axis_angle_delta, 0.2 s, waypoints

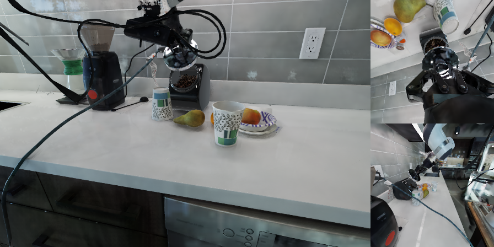R 654 -58 249, 76 6 -65, 8 98 18, 41. Camera 61 -342 275, 83 37 -42, 40 -92 -1

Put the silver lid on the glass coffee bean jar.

position: -0.1 0.0 -1.3; rotation: -0.06 1.00 -0.07 2.1; gripper: 0.1
